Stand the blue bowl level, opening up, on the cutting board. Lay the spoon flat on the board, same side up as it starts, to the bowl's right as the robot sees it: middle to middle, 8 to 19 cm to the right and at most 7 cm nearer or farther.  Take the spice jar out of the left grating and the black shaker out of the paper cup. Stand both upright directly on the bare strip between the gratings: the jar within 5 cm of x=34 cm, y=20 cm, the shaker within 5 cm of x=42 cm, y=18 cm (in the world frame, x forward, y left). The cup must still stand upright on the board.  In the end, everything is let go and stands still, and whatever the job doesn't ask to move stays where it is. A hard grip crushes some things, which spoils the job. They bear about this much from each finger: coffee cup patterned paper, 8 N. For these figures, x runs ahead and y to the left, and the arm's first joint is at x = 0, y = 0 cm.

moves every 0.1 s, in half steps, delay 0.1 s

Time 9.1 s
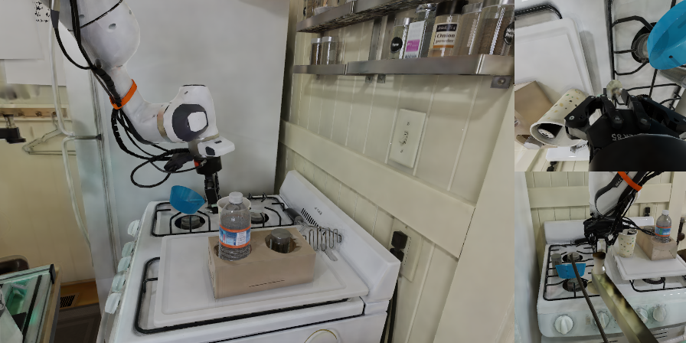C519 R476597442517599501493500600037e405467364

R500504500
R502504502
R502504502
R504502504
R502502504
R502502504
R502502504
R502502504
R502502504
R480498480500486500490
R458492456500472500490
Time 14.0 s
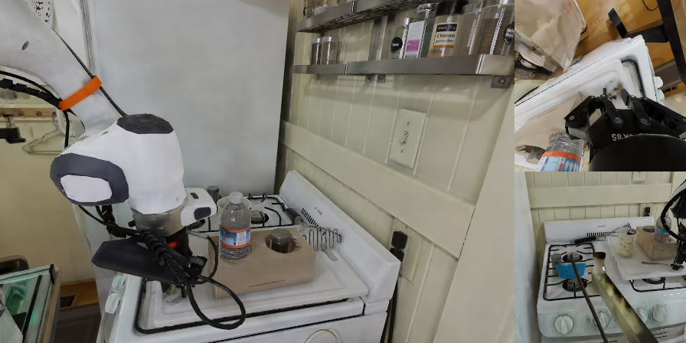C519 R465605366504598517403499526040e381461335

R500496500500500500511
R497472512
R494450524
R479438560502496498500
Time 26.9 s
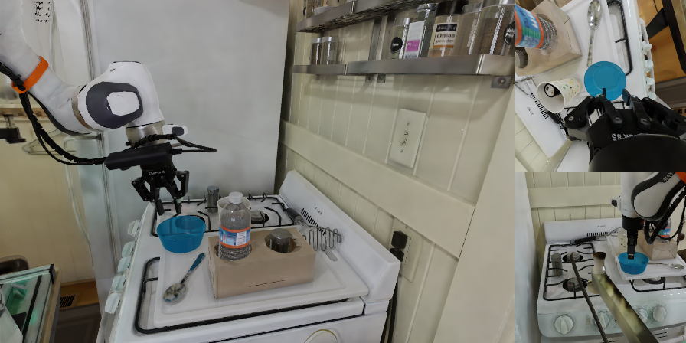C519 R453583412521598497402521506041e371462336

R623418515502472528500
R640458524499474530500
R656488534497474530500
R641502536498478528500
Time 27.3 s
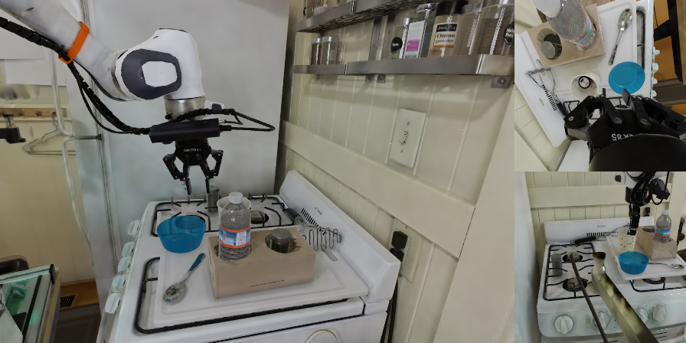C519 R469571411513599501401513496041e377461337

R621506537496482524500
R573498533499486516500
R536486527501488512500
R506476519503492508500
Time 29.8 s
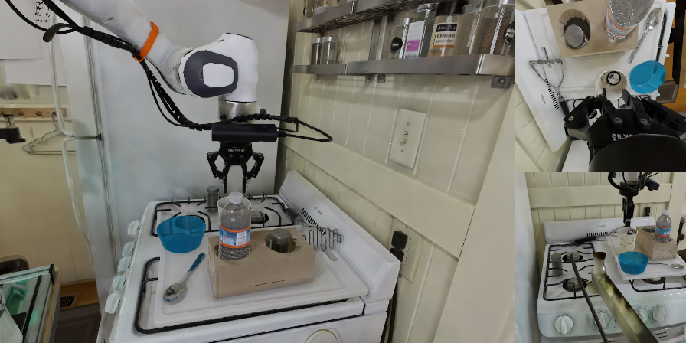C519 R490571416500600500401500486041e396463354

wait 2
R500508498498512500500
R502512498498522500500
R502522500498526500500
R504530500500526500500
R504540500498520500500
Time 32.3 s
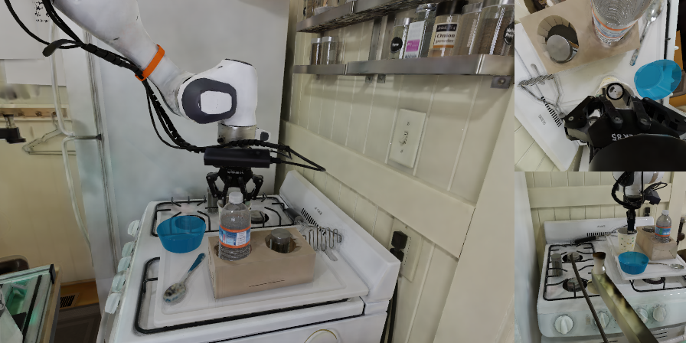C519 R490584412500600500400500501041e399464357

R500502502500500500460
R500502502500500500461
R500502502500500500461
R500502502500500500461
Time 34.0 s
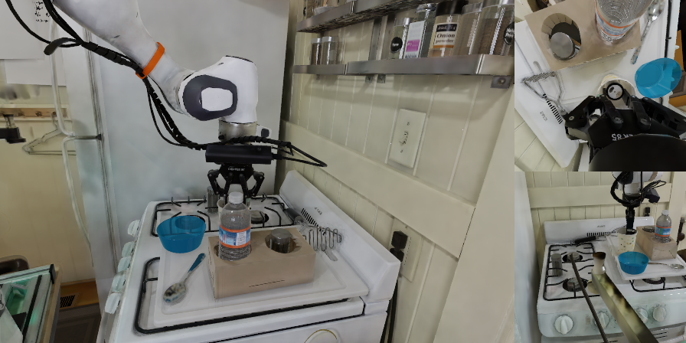C519 R491581414500600501400500500039e398464356

R492354495
R493370491
R493392489494504499490
R493430485494504499490
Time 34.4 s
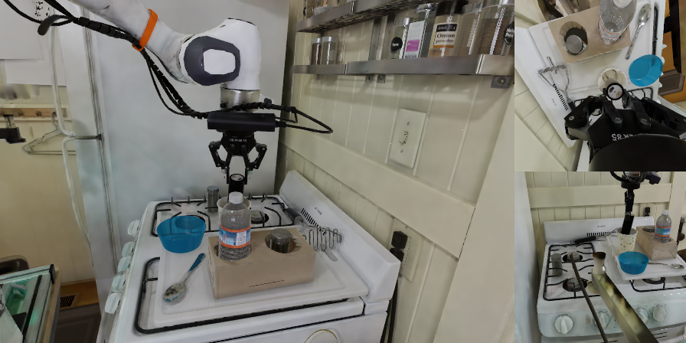C519 R491563416500600503400500499039e394462352

R493458485492504501490
R493476483492504501490
R493482483492504501490
R495484484492504501490
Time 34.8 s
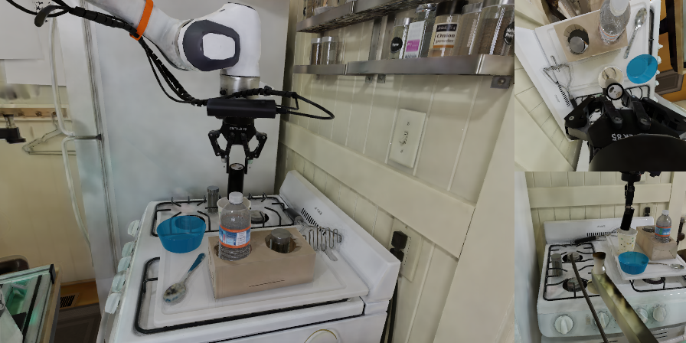C519 R491558416500600504400500499039e393462351

R495484484492504501490
R497484488494504499490
R497486492
R496490496
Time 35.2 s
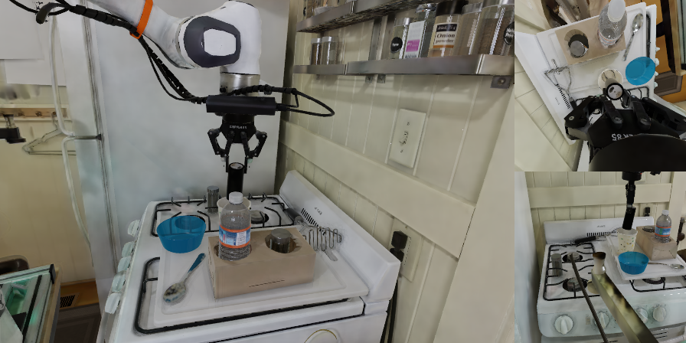C519 R491557415500600500400500500039e392462350

R496496498
hold
hold
hold
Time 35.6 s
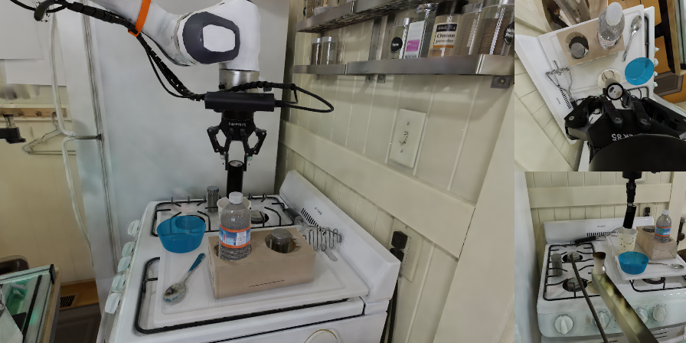C519 R491556414500600500400500501039e392462350

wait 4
R484494521498504500490
R470482544498506500490
R441476579496512500490
R421470604494516499490
R412488609492518499490
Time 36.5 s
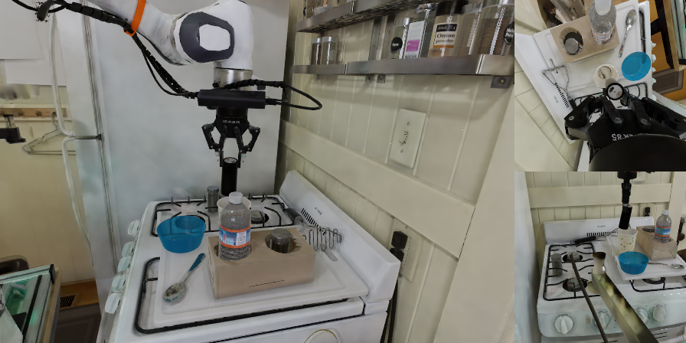C519 R487555419500600499400500504039e391462350

R413510603492518501490
R423554578492516501490
R431592558492516501490
R443630529492514501490
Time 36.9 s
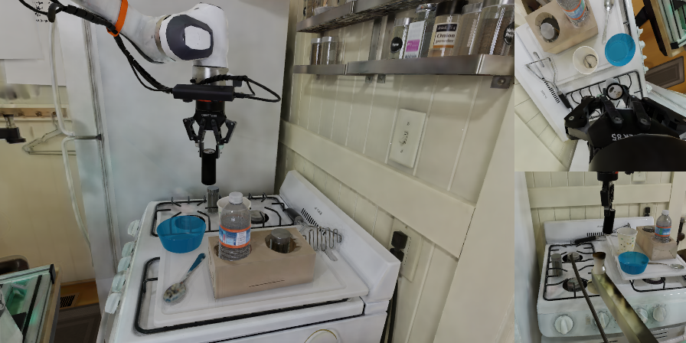C519 R472555435500600496401500512039e389462353

R451652510492512501490
R459658492492510501490
R461654483492508499490
R473626484496506500490
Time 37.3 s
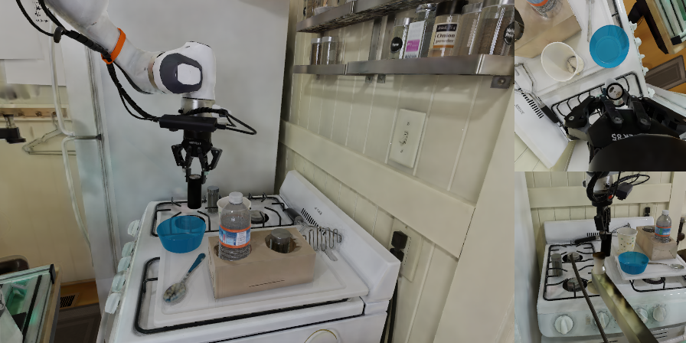C519 R461577436497599489402499519039e392463358

R483598488
R494572495
R500556500500502496490
R504550502
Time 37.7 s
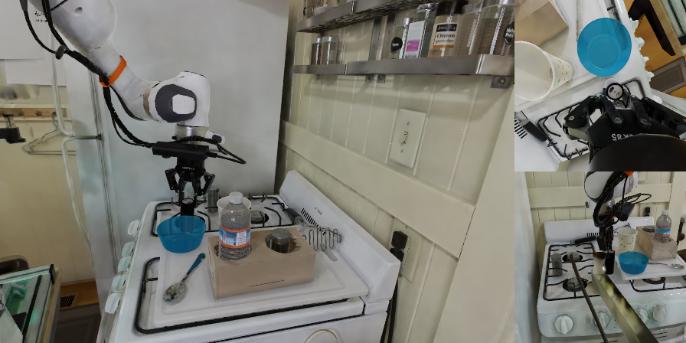C519 R457592433496599487402499520039e394464362

R506548503
R505538506
R507526507
R507514509
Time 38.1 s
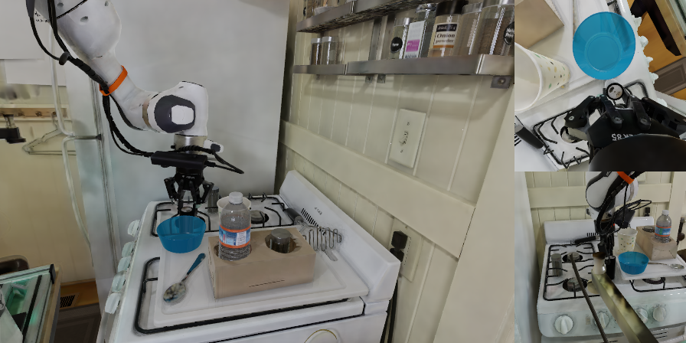C519 R456598432496599486402499521039e396465364

R507508509
R507508509
R507508509
R505508506
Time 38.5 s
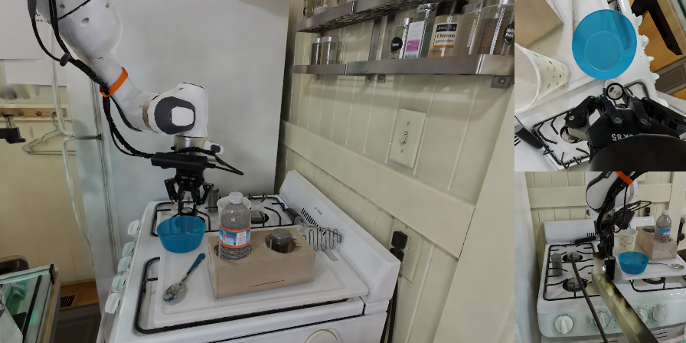C519 R457598433497599486402500521039e396465365

R504508504
R504508502
R502508500
R502508500
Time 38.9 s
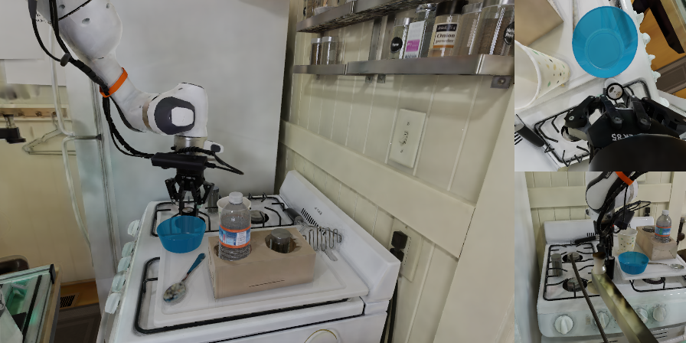C519 R457598433498599487402501521039e396465365

R502508500
R502508500
R502508500
R502508498
R502508498
R502508498
R502508498
R502504500500500500514
R502500502500500500513
R502498502500500500513
R500496500500500500508
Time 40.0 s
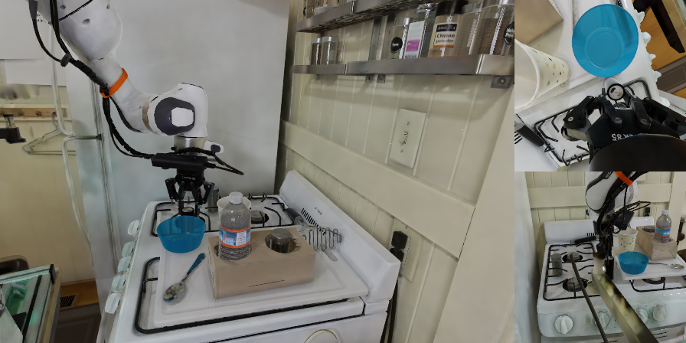C519 R457599434498599487402501521047e396465365

R503476510500500500516
R506456523502500500516
R517450562504500500514
R524450594506500501505
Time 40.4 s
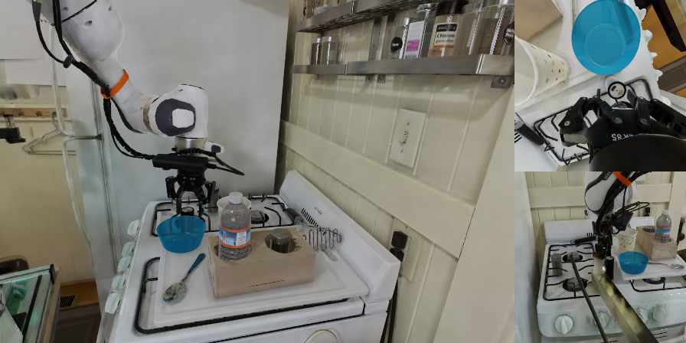C519 R458598436499599489402501521065e397466367

R527460629506502503500
R527474651506502505500
R522488665505502506500
R521496672503502508500
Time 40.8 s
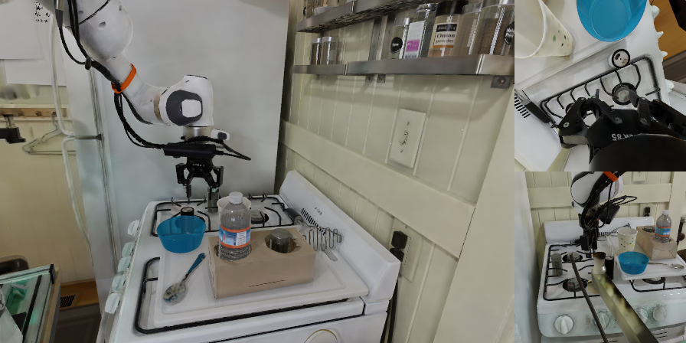C519 R463593453503600494402504520067e400469373

R517500670505502508500
R517498670505502508500
R514496644505502508500
R512492617505502508500
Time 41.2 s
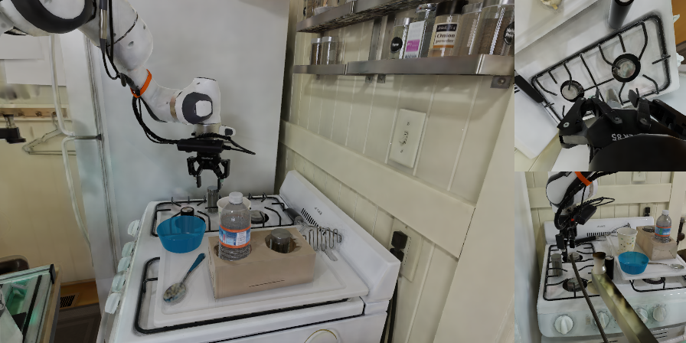C519 R466595477503600498402504520067e406477386

R506488575503502508500
R501484540499502508500
R494480518499502508500
R489476507497500508500
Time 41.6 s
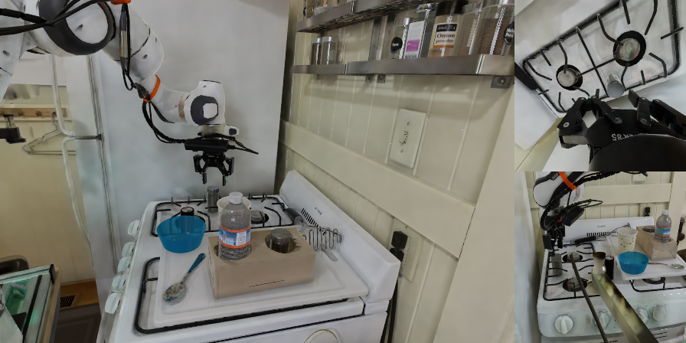C519 R469597488504600501402503520067e409484393

R488476503497500508500
R486476501497500510500
R488480499499500508500
R490488497499500506500
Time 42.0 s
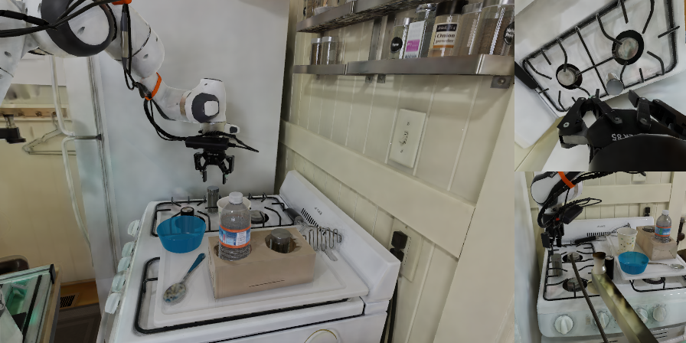C519 R468595489502600500402502521067e409484393

R494494495
R497498494
R501498494
R500498496
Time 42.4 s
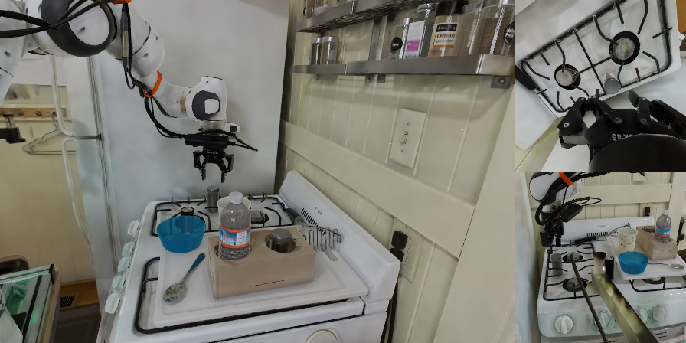C519 R467594489500600500402500522067e409484393

R500498496
hold
hold
hold
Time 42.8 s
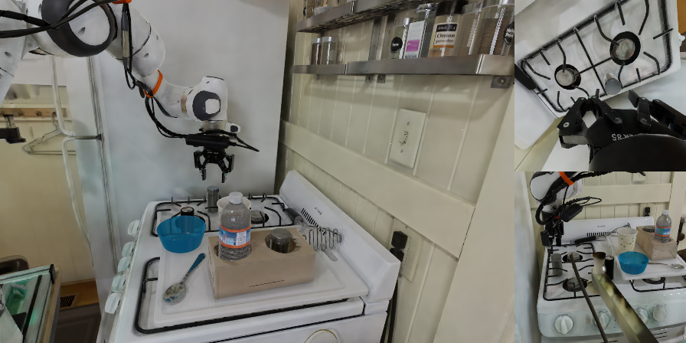C519 R467594489500600500402500521067e410484393

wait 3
R498500496
R498502496
R498502496
hold
hold
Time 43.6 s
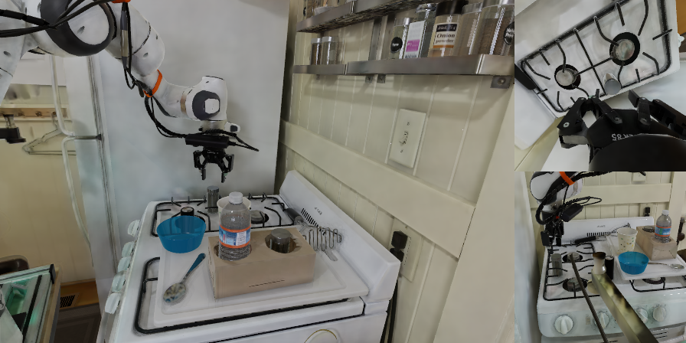C519 R467594489500600500402500521067e410484393

hold
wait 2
R500526500
R500550498
R500568500
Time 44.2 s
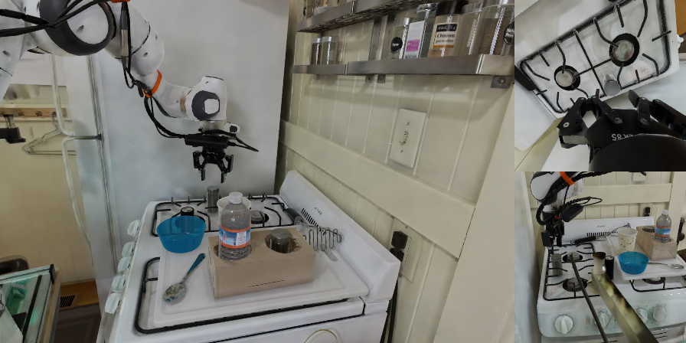C519 R467595488499600499402500521067e410484393

R503578506
R507574511
R509566515
R511544517
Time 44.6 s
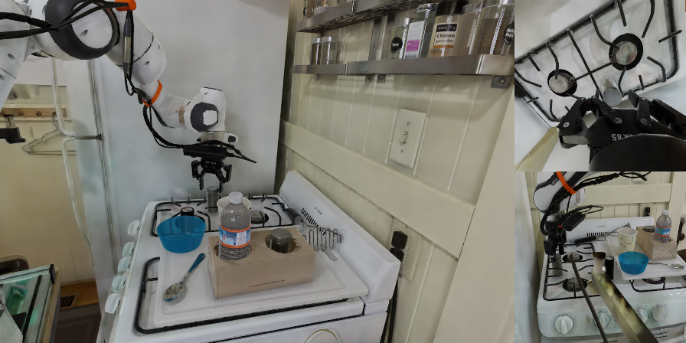C519 R466603486499600499402499521067e410485394

R511528517
R511516517
R511510517
R511510517502500498460
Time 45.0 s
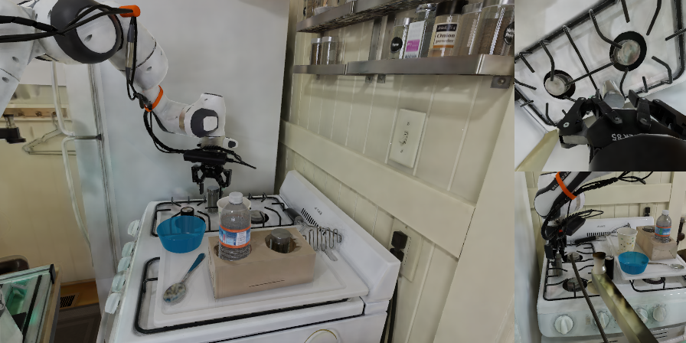C519 R466607486499600499402499521067e411487395

R511512515502500498460
R509512515502500498460
R509512513502500498460
R507508511500500498460
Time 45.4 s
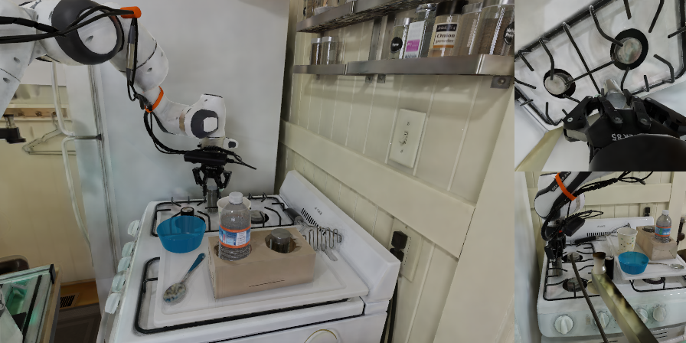C519 R466607487500600500402500521045e411487395

R503508506500500500460
R502508502498500500460
R500508500498500500460
R498508498
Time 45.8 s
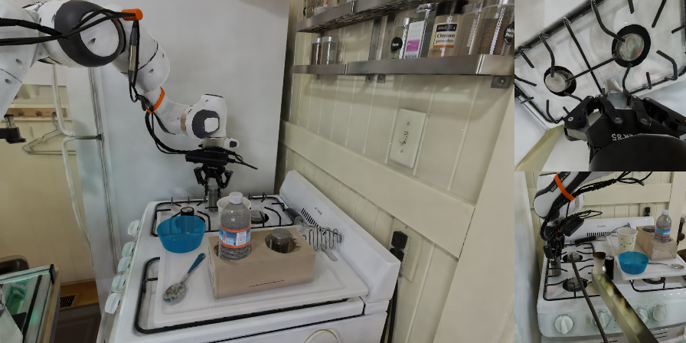C519 R467607489500600501402500521043e412488396

R496508496
R496508496
R497508494
R497508494
R497508494
R497508494
R497486494
R497466494
R497436494
R497406494
R495392494
